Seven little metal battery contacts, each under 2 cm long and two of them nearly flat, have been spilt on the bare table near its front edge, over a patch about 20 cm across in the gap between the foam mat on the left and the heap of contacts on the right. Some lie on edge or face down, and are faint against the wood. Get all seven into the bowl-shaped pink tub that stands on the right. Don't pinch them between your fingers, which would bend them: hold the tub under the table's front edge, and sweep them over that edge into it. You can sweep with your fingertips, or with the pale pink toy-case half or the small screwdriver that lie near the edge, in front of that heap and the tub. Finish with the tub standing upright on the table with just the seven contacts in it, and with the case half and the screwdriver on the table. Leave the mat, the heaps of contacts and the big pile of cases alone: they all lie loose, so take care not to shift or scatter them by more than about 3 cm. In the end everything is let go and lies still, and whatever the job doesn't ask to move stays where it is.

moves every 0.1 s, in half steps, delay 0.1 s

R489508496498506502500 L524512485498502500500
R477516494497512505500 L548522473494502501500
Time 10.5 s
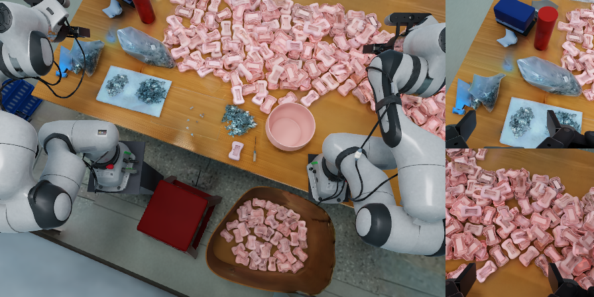C576 R639729393502588547600499497089e615685244 L377728408504587550600499493090e381686256

R466522490495518505500 L572532458492504501500
R468518492495516505500 L566522461
R463518489495516505495 L573522456
R463518485495518507495 L576522449497502496500
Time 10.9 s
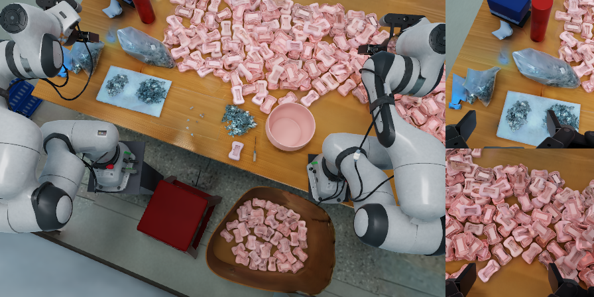C576 R636732393504589545600500491089e614685244 L384732405502589545600502491090e381687255

R458522483496522509495 L587528441
R468516483495518507500 L568520451499502496500
R468516482495518507500 L570522450499502496500
R466518480496520509500 L571524446497502494500
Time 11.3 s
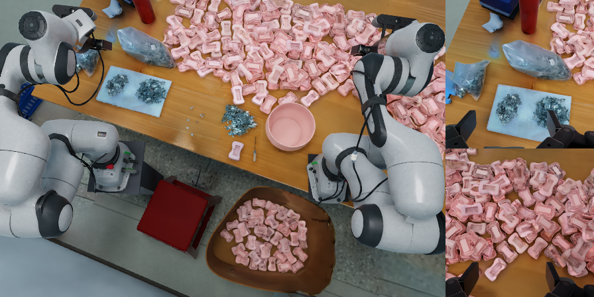C576 R630735392505591542598503482084e612685245 L395737399502591542599503489090e379691252

R461520479496522509500 L583530442495502495500
R470516481497518507500 L565522453
R470516481497518507495 L567522453497500496495
R466516480497520507495 L570524448497500496495
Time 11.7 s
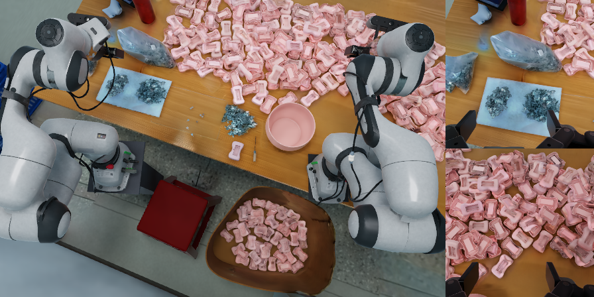C576 R627738391506592539597504476084e611685245 L403740394503592540599502488090e377693251

R461520477495522507500 L581530442495500497495
R470514479497518505500 L562522452
R470516479497518507500 L562524452497500496500
R468516480497520507500 L566526449497502494500
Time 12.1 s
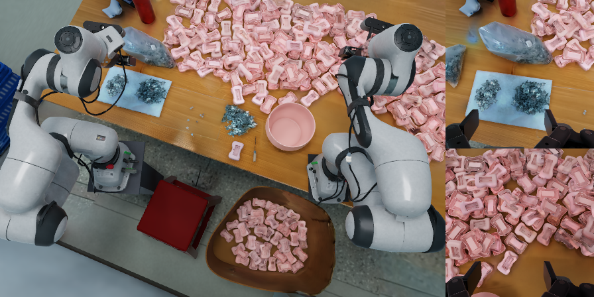C576 R622741389507593536595506468079e609686245 L413745389502593537599503486085e374694251

R461520477498524509500 L577532443495502495500
R470514479497518507500 L559524455
R470516479497518507495 L561524454495500497500
R468516480497520507495 L564526451493500497500
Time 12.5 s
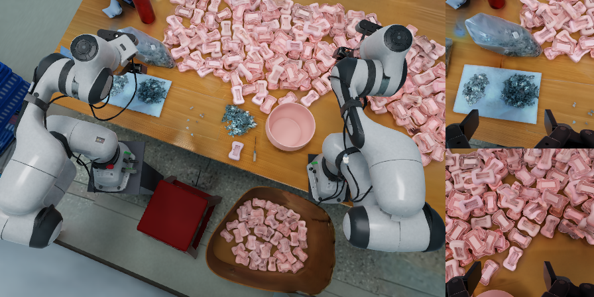C576 R618744388507594534591507460079e608686245 L422748383503594535599503484085e371695251

R461520479496522509495 L578534447491500498500
R468514482497518507500 L561528456493500497500e494498503
R468516482497518507500 L565530455491502498500e498488509
R464518480497520507500 L569530457491502498500
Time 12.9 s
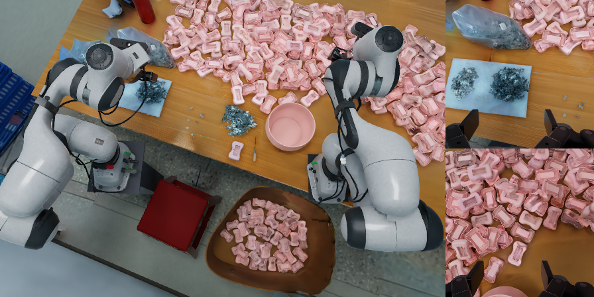C576 R613746387508595531588509453074e607686245 L431753377503595532599503483085e369694251

R458522479495522507500 L580534450489500498500
R466518482497518507500 L568524461491500498500
R466518482495518507496e480512493 L576522459491500498494
R462520483496518509500e481510495 L582524458491502496494
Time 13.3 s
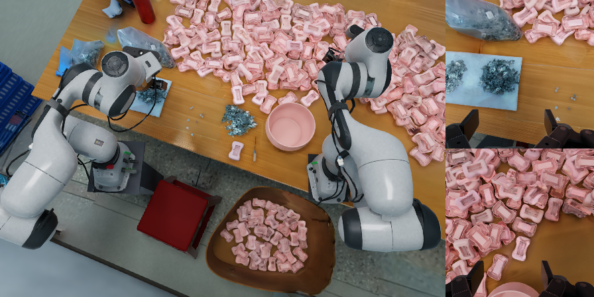C576 R608749385507596529583510445072e605687245 L440758371502596529598503482082e370691253

R460522481494522509500 L593528452489502496494
R471516485495518505500 L574522462491502498500
R471518485495518505500 L576524459489502498500
R467520486495520507500 L580526459489500496500
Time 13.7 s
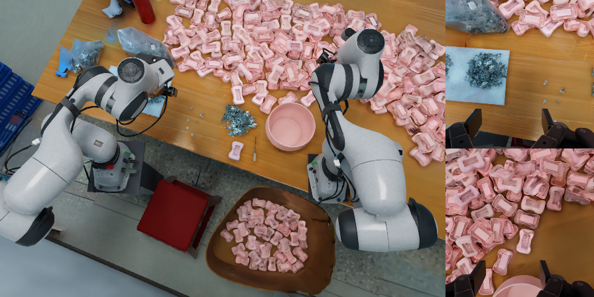C576 R604752383507596526578511438070e604687245 L449762366502597526598504480078e371686257

R461522485494522509500 L590530451489500496500
R469518487495518507500 L574524460491500496500
R469520485493518507494 L575524457489502498500
R465520486493520507494 L579526455489502496500e534464532
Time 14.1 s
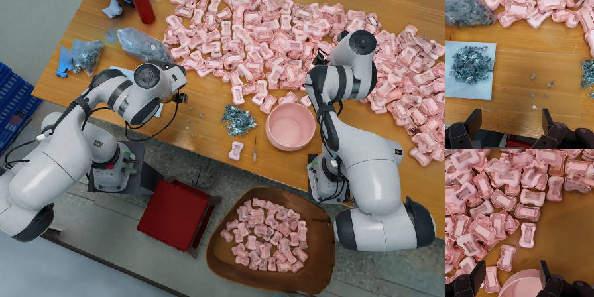C576 R600755382507597524573511433070e603687246 L457766362501597524598504478078e374682261

R458524483491522508494 L590530449487500496500e541462535
R465518488493518507500 L572522460491500498500
R463518487493518507500 L573522464491498498500
R459516487494520509500e483500507 L577524463489498498500
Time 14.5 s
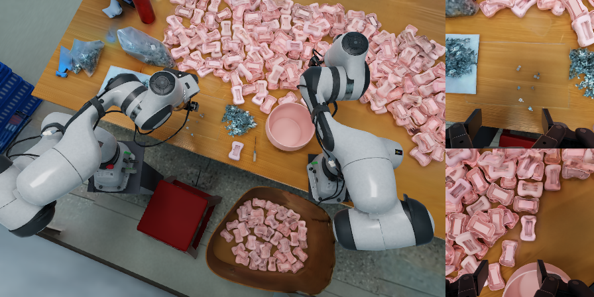C576 R596758381507598521567511427064e602686246 L467770355501598520597504476078e379678265

R453518486494522509500e481500508 L588528457487498496500
R463512489493518507500 L571522466489498498500
R463512489493518505495 L575524464487500498495
R461514489493520507495 L578526461487500496495
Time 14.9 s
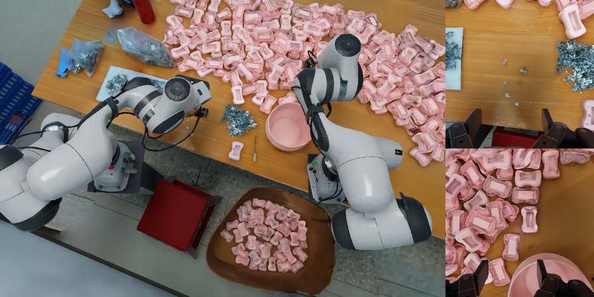C576 R591761379506598519561511421064e600686247 L476774350501598517597504475078e384674269

R455516488491522508500 L587530455487500496495
R464512490493518507500 L571522464489498496500
R462512491493518507500 L574522462487498498500
R459514489491520508500 L578524461487498498500
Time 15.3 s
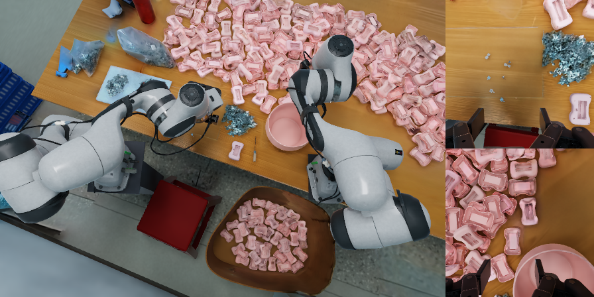C576 R587764378505599516554511417059e599685248 L485778345501599514596503473074e391670275

R455518488492522510500 L587528455487498498500
R464514490493518507500e478498510 L569520465489498498500
R462516491493518507500e478498510 L571520464489498498500
R462520491493520507500 L573520466490500500500
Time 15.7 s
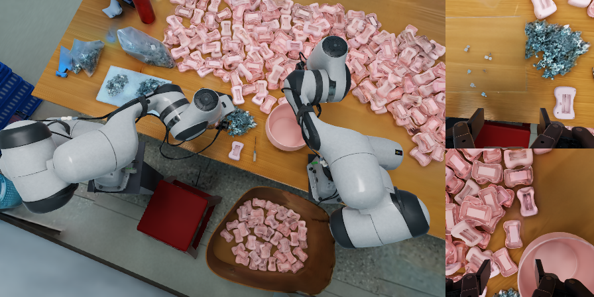C576 R582767376503599513546510412059e598684249 L496783338501600509596501472074e400668282

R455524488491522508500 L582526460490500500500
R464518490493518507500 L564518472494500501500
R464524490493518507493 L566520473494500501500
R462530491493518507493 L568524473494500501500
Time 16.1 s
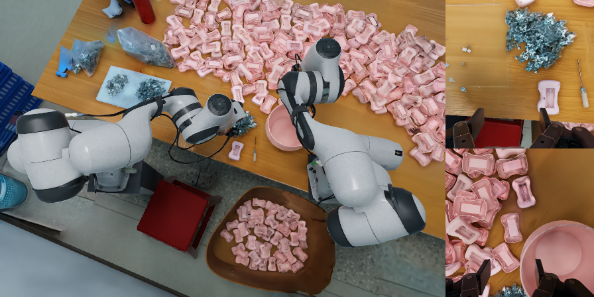C576 R578771375501599510540509409059e597684250 L505788333501600505596500471074e407667287

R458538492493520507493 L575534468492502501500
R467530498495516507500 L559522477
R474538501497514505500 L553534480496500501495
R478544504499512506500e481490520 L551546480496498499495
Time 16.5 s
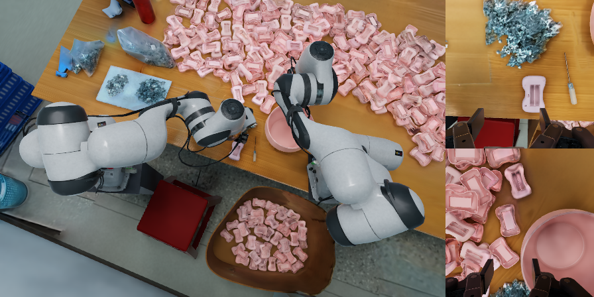C576 R574776373500600507534507406052e595683253 L513793329500600502595501469073e415669290

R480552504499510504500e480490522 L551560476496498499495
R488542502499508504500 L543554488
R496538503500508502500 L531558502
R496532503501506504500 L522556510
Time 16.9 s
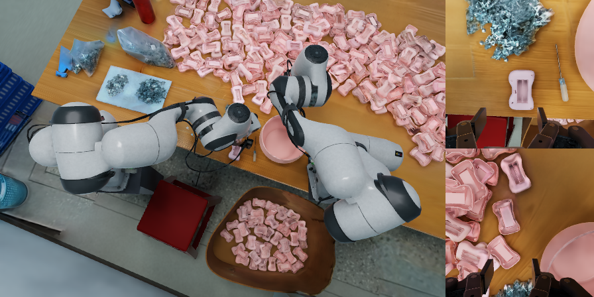C576 R572782373499600506531506405052e593681255 L517800324500600498596499470068e421672290

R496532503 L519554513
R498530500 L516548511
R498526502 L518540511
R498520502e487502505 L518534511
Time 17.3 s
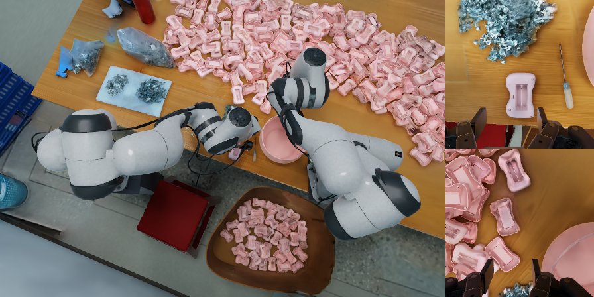C576 R572787373499600506530506405052e592680257 L517807325500600499596500470068e425676287

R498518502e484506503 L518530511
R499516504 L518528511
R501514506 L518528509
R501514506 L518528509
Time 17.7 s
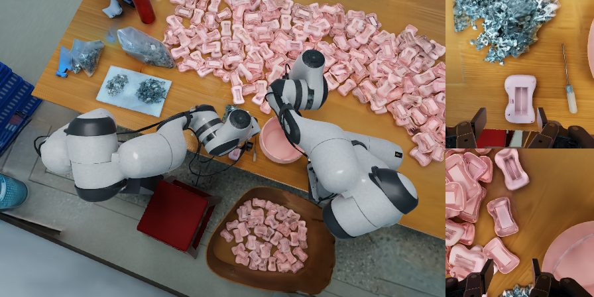C576 R571788373499600506529506404052e592680258 L517810325500600499596500470068e427677286

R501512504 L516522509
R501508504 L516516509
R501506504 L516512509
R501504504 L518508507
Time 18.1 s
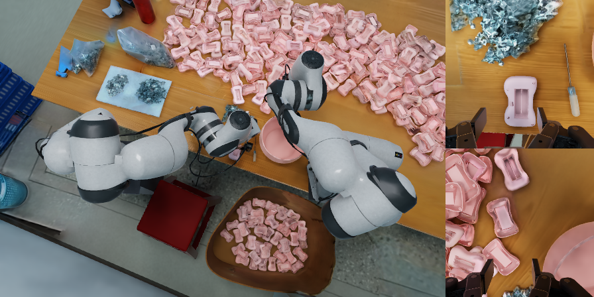C576 R571789373499600506529506404052e591680258 L517811325499600500596501470068e428678286

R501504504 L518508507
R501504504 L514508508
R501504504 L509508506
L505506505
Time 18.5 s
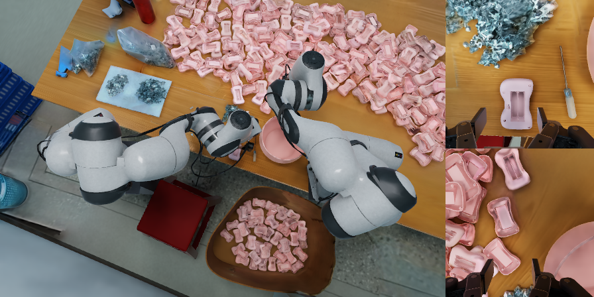C576 R571790373498600506529507404052e591680258 L519812326501600500595500470068e429680285

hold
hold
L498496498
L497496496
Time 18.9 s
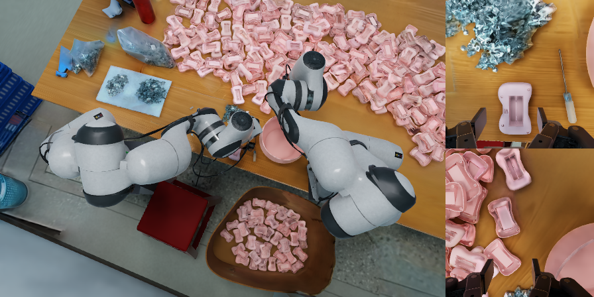C576 R571790373498600507529507405052e591680259 L520813326501600501595500469068e430681284

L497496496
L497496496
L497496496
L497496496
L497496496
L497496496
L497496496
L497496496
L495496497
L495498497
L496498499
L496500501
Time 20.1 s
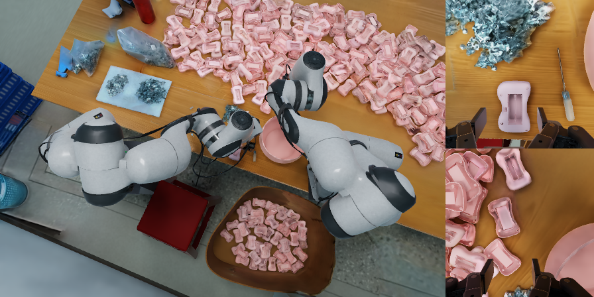C576 R571790373498600507529507405052e591680259 L520812326501600500595499470068e430681284

L494502503
L494502503
R503500483500512500500 L495502495
R504500469500526500500 L497500484
R507500452500538498500 L499500484
R511496441501546496500 L499500486
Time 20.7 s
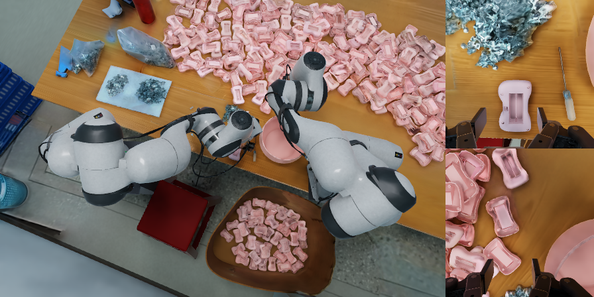C576 R571791370497600505519505402052e592681256 L520812325500600500595500469068e429680284

R514492453503534495500 L498500488
R519488458505534495500 L499500492
R522488463507532495500e514586414 L499500492
R522488463505534495500e513586418 L499500492
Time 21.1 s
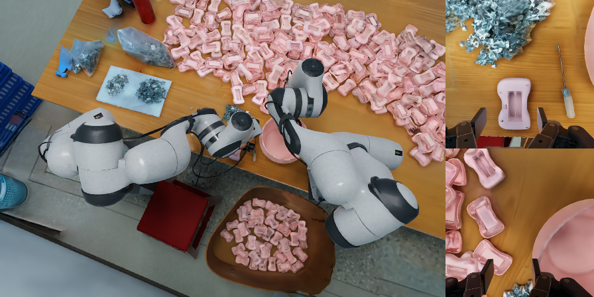C576 R571791365498600504506505400052e594685251 L520812325500600500595500469068e429680284

R519490472505526495500 L499500494
R518490476505522495500 L497500496
R516490477506522497500
R516492475504524497500
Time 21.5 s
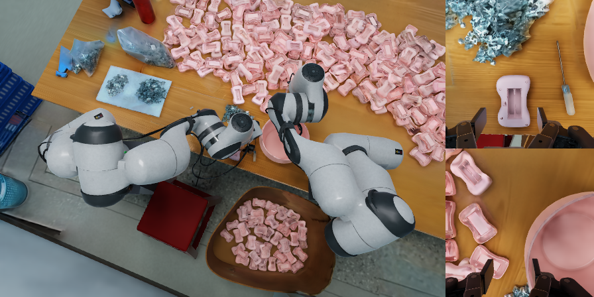C576 R572791362499600505497505400052e595691245 L519813323500600500595500468068e429680283

R515492473504524497500e516570446
R515492471504524497500e516572444 L503498504
R514492477506520497500
R516492485506514497500
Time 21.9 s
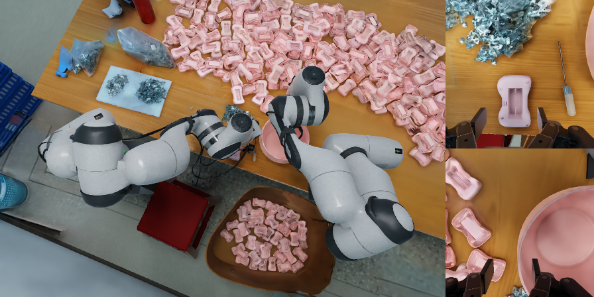C576 R572791359500600505489505401052e597694242 L519813324500600500595500470068e429680283

R514492489506510497500
R512492490504510497500
R510494490504508497500
R508494490502508498500
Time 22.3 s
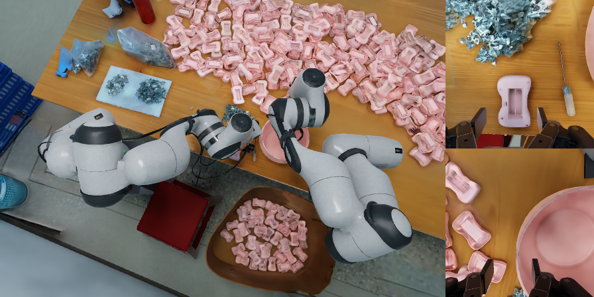C576 R573791358500600506487505401052e597698239 L519812324500600500595500470068e429680283

R509494494504506497500
R507494497504504497500
R506494499
R504498501
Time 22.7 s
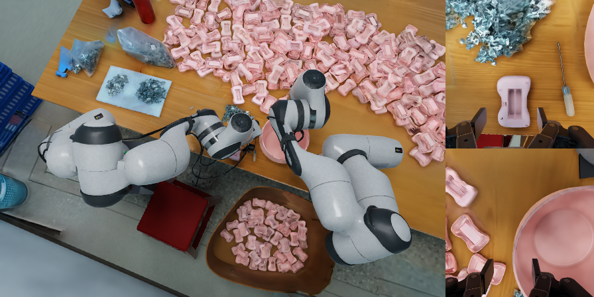C576 R574790357501600507484507401052e598700237 L520812324501600500595500470068e429680283

hold
hold
hold
hold
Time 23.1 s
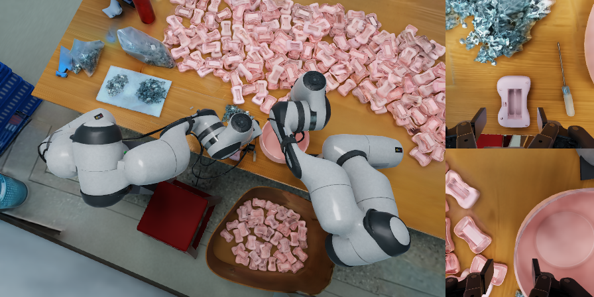C576 R574790358502600508484508402052e598702236 L520812324501600500595500470068e429680283

hold
hold
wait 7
R496498503
R496496503
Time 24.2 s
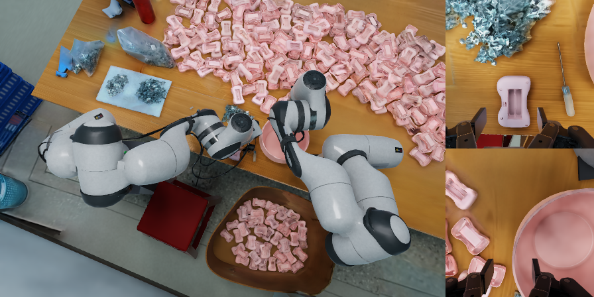C576 R574790357502600506484506402052e598701237 L520812324501600500595500470068e429680283

R497496505
R499496504
hold
hold
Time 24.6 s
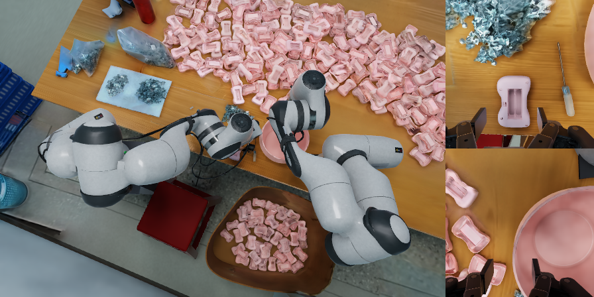C576 R574790358501600507484507402052e598701237 L520812324501600500595500470068e429680283

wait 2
R501504504 L500504500
R501506506 L500508500
R500510510 L500512500
R500514510 L500516500500500502500
R498518509e477500508 L500522502
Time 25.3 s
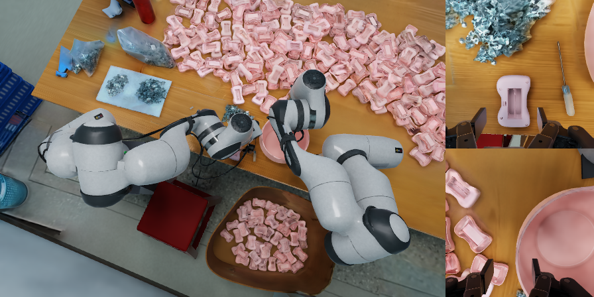C576 R574791359502600507484507402052e596700238 L519813323500600500595500469068e429681283

R495522505e479504506 L501526504
R492520501 L503528506
R492520501 L505530507
R492522501 L507530507
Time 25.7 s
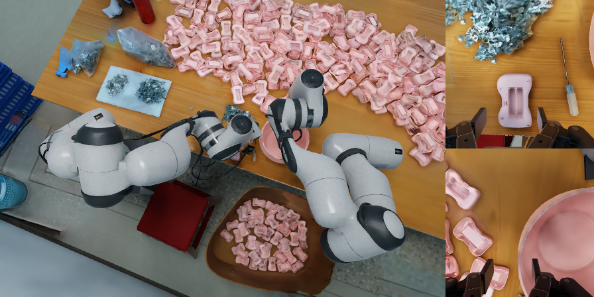C576 R574793360503600507484507402052e594699240 L519815323499600501595501469068e430681283

R492520499 L509528506
R494522499e487510498 L511528506
R494524499e486512499 L513528504
R496522501 L513526504
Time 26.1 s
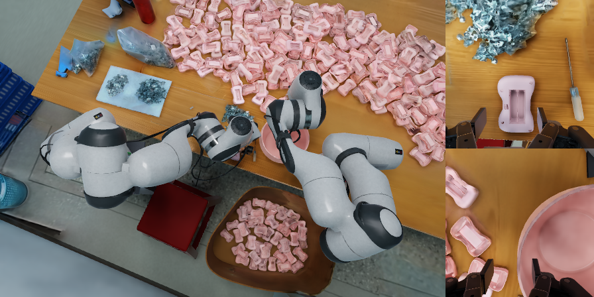C576 R573795359502600506484507401052e593699240 L518817323499600501595501470068e431682282

R498522502 L515528503
R498522502 L515528505
R496520501 L515526505
R498522500 L515526505
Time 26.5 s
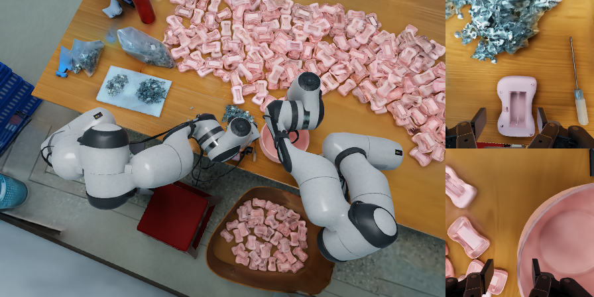C576 R574798360503600507484507402052e591700241 L518820323499600501596501471068e432684282

R498522498e489510498 L517526505
R498520498e489512498 L517526503
R500518500 L517524503
R500516502 L517522505
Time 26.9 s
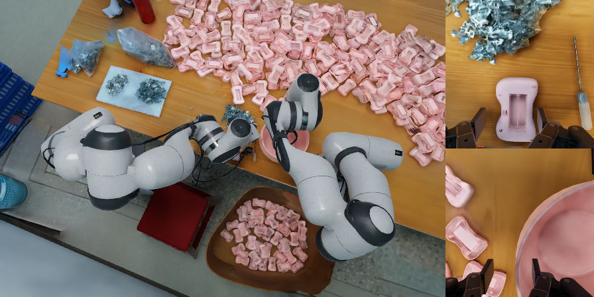C576 R573800360503600506484507401052e590700241 L518822323499600501596502472068e433685282

R500514502 L517520505
R500514500 L517520505
R498514500 L515520503
R498516500e493516495 L515522503
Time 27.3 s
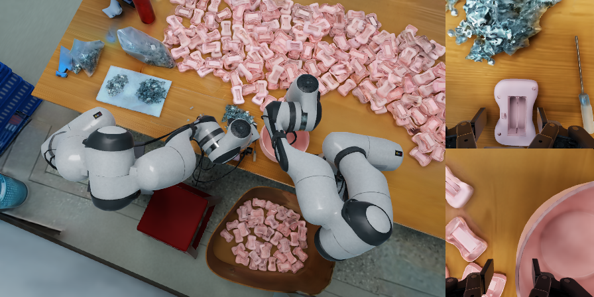C576 R573802360503600506484507401052e588701241 L518824323499600501596502471068e434686281

R500516500e493516495 L515522503
R500516500 L515524503
R500500500500500500500 L500500500500500500500
R500500500
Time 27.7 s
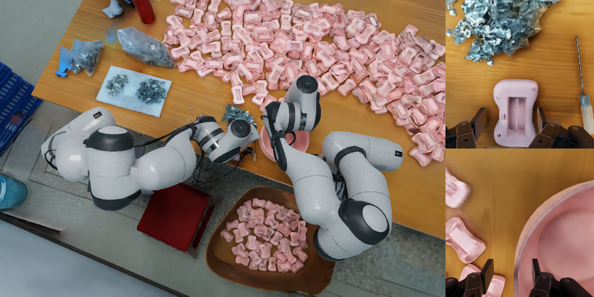C576 R574803360503600506484506401052e588701242 L518824323499600501596501471068e434686281

hold
hold
hold
Re502500500
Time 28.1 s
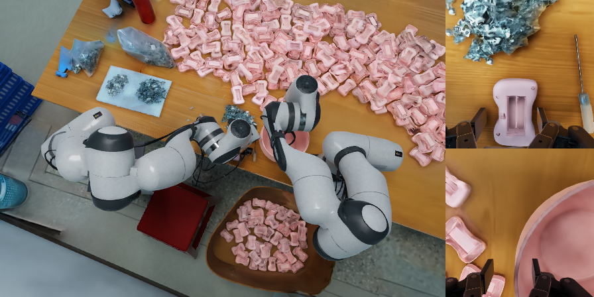C576 R573803360503600506484507401052e587701242 L518823323499600501596501471068e434686281

Re502500500
L498504500
L498504500
hold
